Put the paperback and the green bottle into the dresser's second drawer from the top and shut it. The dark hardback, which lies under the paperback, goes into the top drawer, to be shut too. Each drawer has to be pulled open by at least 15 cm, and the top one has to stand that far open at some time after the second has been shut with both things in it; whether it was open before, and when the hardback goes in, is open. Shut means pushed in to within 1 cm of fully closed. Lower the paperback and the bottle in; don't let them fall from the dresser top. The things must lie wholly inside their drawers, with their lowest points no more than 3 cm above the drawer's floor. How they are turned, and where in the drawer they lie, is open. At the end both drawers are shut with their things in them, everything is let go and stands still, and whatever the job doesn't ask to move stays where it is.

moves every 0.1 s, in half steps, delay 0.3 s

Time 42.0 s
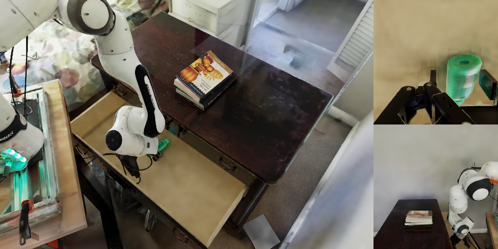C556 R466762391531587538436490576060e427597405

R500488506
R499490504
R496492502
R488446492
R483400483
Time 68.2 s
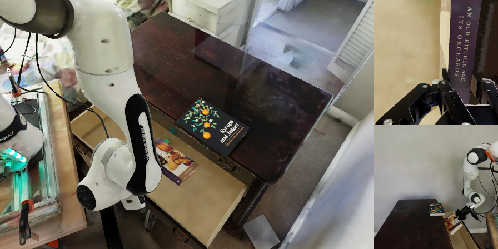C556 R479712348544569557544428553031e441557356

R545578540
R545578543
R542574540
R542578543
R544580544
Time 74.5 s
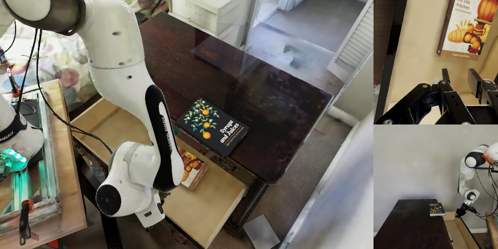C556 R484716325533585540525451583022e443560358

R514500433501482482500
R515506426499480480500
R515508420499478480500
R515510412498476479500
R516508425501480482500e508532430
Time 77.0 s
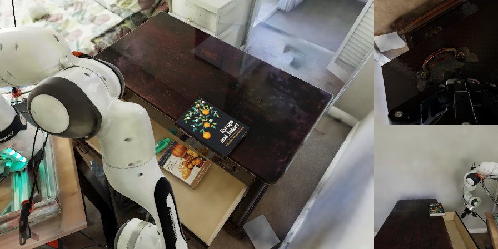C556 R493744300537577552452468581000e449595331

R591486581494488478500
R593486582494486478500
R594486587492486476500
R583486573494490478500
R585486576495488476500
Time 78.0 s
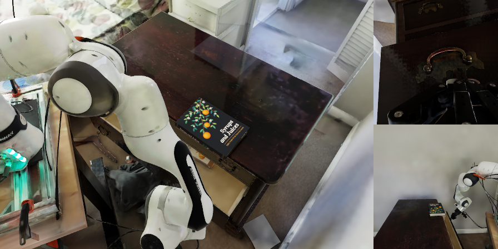C556 R512744322538576552432485572000e450596343

R594490589495486476500
R584492577497488477500
R587492580500492483500
R590494583501496484500
R577494567502500486500
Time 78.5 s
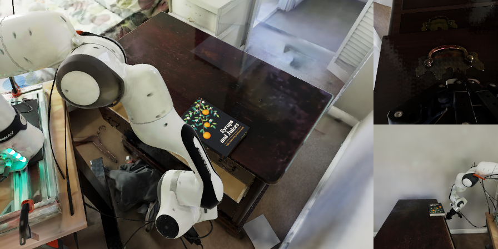C556 R522743334539576552424494565000e450596349

R572494560504504490500
R565494553505506491500
R561496544505506491500e500518494
R555496538504506493500e500518492
R552496535504506493500
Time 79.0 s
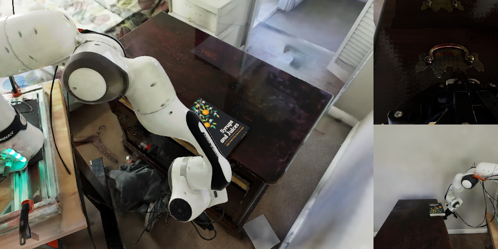C556 R530743345539576552421498561000e450599354

R552494533506504494500
R545494526506504494500
R540494519506504494500
R518486492506504494540
R496478466506504494540
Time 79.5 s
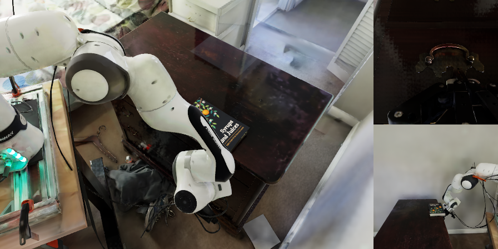C556 R534743349540575552421499562000e450600355

R477470445506504494540
R476468450506504494540
R475424457511502491540
R475382465514500488540
R480340478517500485540
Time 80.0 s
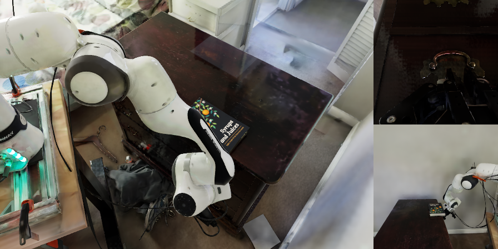C556 R533744345540576551422499563025e450599354

R484314488519500483540
R487348502517500485532
R495362520517500485523
R501374534517500485514
R514418549512500487505
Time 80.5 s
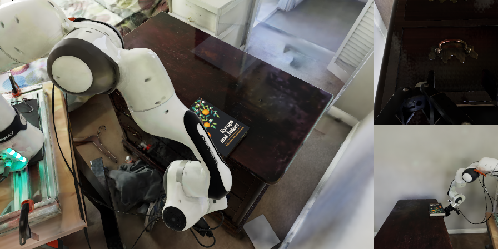C556 R529725336544571555422499563074e450585350

R524454556510500490500
R528482557505498491500
R530498550504500493500
R534504537503502494500
R537508524501504493500
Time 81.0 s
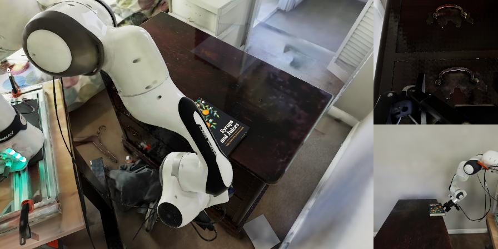C556 R530714341546567559422498563088e448574349

R539510517501504493500
R540512513501504493500
R539512512501504493500
R540512513500506494500
R540512513500506494500
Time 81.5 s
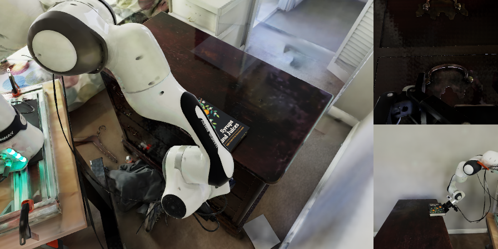C556 R531715348545566560421498561088e448575351

R539508512500506494500
R536504509503506494500
R531502505503506494500
R530498503503506494500e503514506
R528498502503506494500e502512504
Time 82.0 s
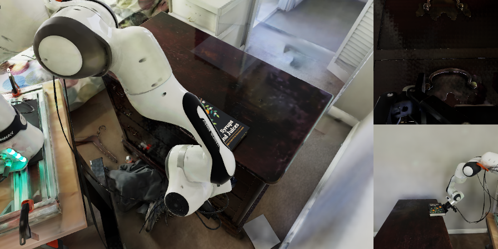C556 R533717349545566560421498561088e449577352

R528496502503506494500
R523496502
R516498501
R508500500
hold
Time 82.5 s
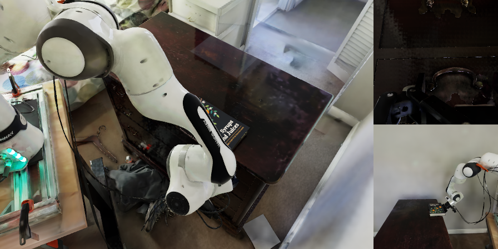C556 R536717350547565560422499563088e449579352

hold
hold
hold
hold
hold
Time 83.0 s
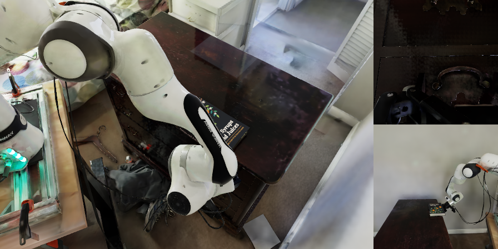C556 R537718350548564560423500563088e449580352

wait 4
R497498500500500500460
R497498500500500500460
R497498500500500500460
R500496503500500500460
R504496501499500499460
R504496501499500499460
R504496501499500499460
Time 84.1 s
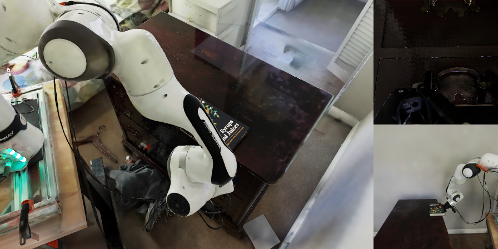C556 R536718350548564560422499563072e449580352

R504496501
R504496501
R504496501
R504496501
R491496486
R477496469
R459496447
R440496424
R421496403
R409496386
R402496380
R402496380
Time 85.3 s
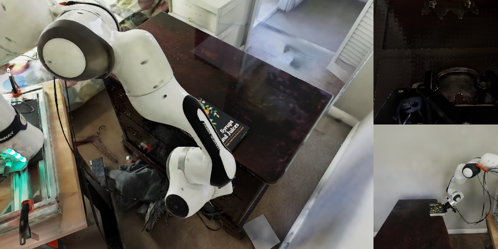C556 R534718347548564560422499563072e449579351

R421496403
R424496406e496488463
R425496407e496492466
R421496403
R433496417
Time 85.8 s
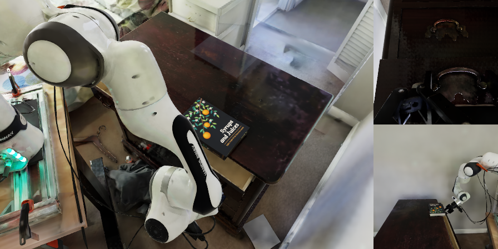C556 R523718333548564560422499563072e449577345

R433496420
R437496424
R440496427
R444496434e498504473
R449494438e498506479
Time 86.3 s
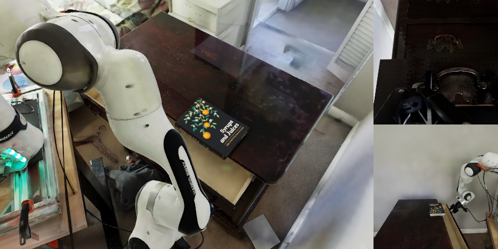C556 R514718321547565559422499563072e448577341

R455496446
R459496453
R466494460
R475496471
R481494479
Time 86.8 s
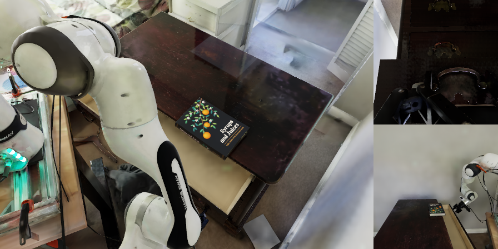C556 R508718314547565559422499563072e448577339

R487494485e503508506
R487494488e503510511
R487496488
R487496488
R487494488
R487494488
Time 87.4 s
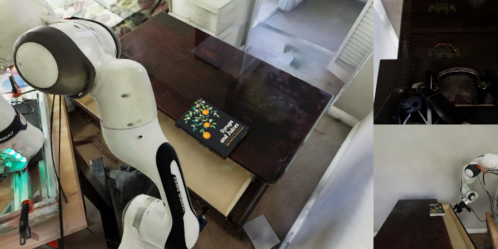C556 R508718314547565559422499563072e448578340

R487496488
R487496488
R487496488
R490496490
R493496493
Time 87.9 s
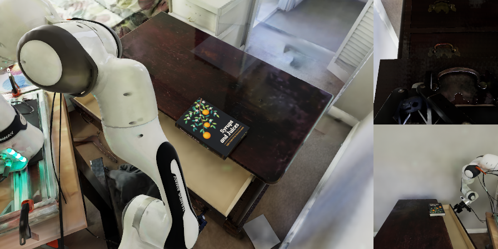C556 R507718313548565560422499563072e449579341

R496496499
R499496501
R500496503
R500496503
R500496503
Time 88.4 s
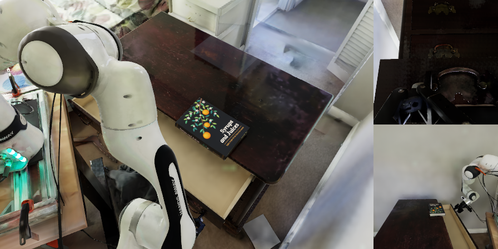C556 R506718312548565560422499563072e449579341

R500496503
R500496503
R500496503
R500496503
R500496503
R497496500500500500516
R494496497500500500516
R481450485502504504516
R470408474506510511511
R468370484513520524500
R472348501518528536500
R475346526524534545500
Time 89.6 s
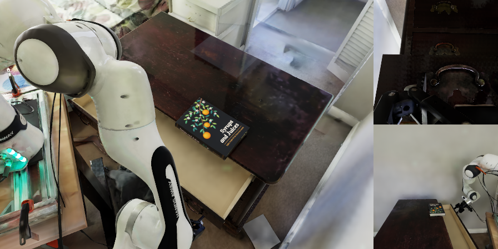C556 R505715310550564559422503563087e448576340

R479352546527536550500
R482384560531534552478
R486414564533534553478
R492446564537534551480
R496468562537532551490
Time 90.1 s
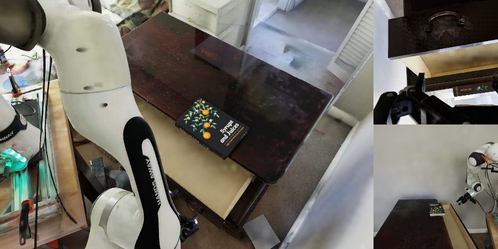C556 R501687308551563559433486573087e440555343

R499488562539530548500
R503496566542530548500
R508504573545528545500
R512506575546528544500
R516508573548528543500
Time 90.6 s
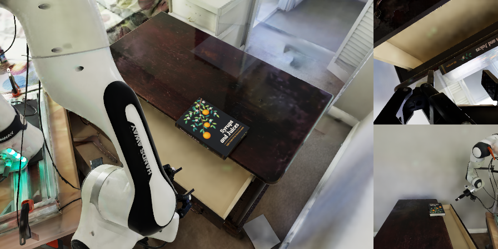C556 R499675321549558565452456576066e433543346

R519510570548530543500
R519510567548530543500
R519510565549530541500
R520516563551528543500
R520522560551528543500
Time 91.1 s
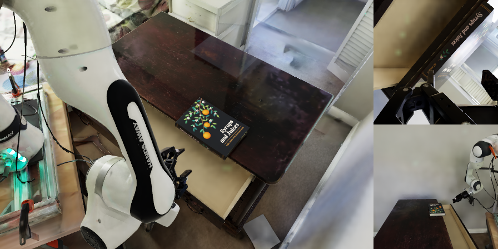C556 R500673337551546573474427564066e433543347

R521542553551528543500e531544488
R522560546548526543500
R518564531539518537500
R516572518533514534500
R519572509528510532500
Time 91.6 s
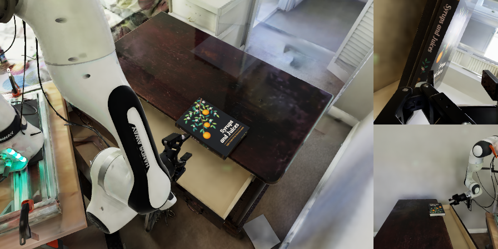C556 R502673349557533575494410543066e435545346

R523570505525508529500
R523568505522506526500
R523566505520504525500
R520564505520502525500
R519562507520502525500
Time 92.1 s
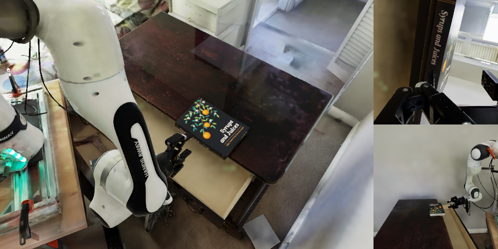C556 R503678352561527574503405532066e438550344

R517562505519502524500
R517560505518502525500
R514554505516500524500
R513548504515498522500
R513544504513498521500
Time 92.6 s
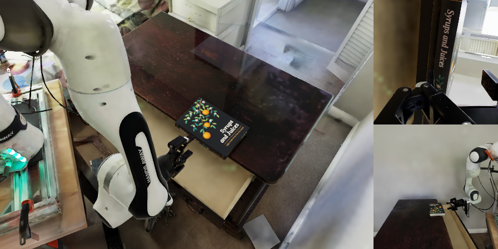C556 R504683353563525574507404526066e440554343

R513542501513498521500
R511542503513498521500
R511542503512498519500
R509540503510498518500
R506534503509498517500
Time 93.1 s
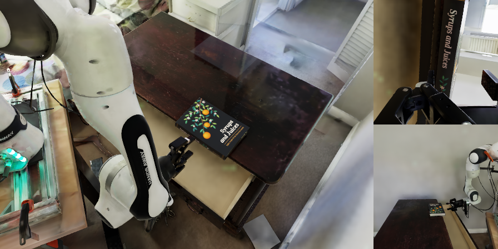C556 R505684353563524574509403524066e441557343

R504522501507498513500
R501510501505498510500
R500500503504498507500
R497494503
R496492502
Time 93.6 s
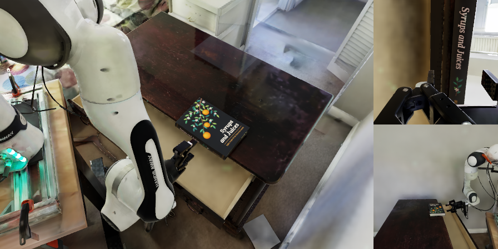C556 R506690353561526575515403521066e443561343

R497492500
R496492499
R499492499
R499492499
R497494500
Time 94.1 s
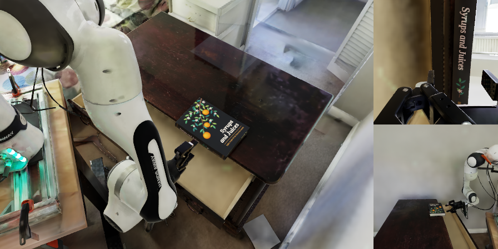C556 R506690354560526576517403520066e444562343

R499494501
R497494503
R497496503
R496498502
R496500502
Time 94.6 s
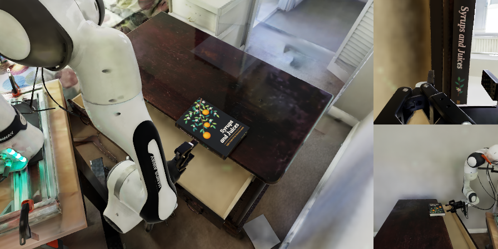C556 R506689353560526576516403520066e444561343

hold
hold
hold
hold
hold
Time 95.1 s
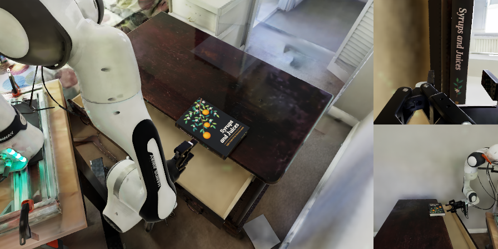C556 R506689354559526576516403520066e443561344

R520502522
R539502546
R541504544
R545506545
R546508538
R548510534
R549510533
R537510522
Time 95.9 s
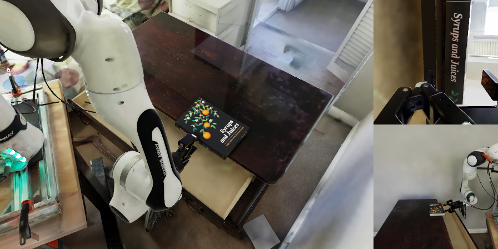C556 R510688362558525577516403520066e443560347

R529512511
R521490501
R520468497
R517464494497506500460
R511466494497506500460
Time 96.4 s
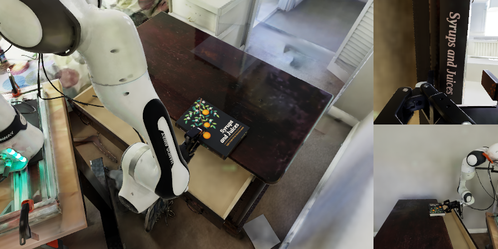C556 R513687366558525577516403520066e443559350

R504470496499504501460
R503472497500502500460
R503474500500502500460
R503474500500500500465
R496462493501500501474
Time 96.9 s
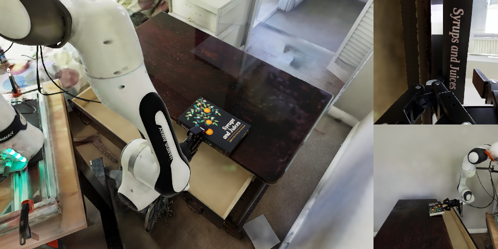C556 R515683365560526576516403520035e441556350

R491446486501500501474
R487428479501502499474
R488414478
R493426485
R498444493
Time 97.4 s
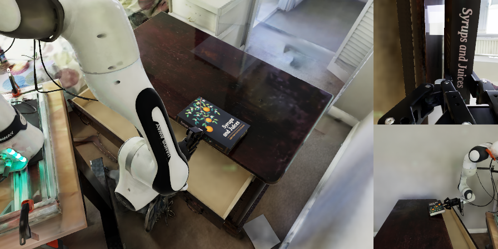C556 R513679363559528576517404522026e439552349

R503462503
R506474506
R507480504
R509480503
R510480501
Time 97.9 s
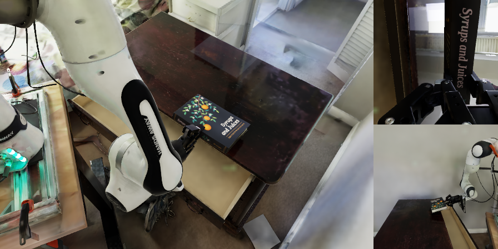C556 R511673361560527575517404521026e435546348

R507482501
R504488501
R501494501
hold
hold
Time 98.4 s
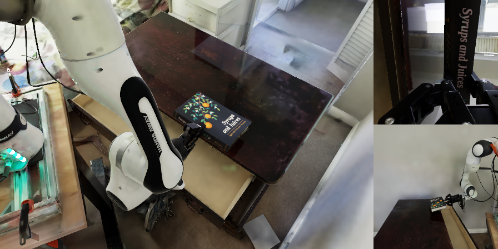C556 R512671361560526575516404521026e435545348

hold
hold
hold
hold
hold
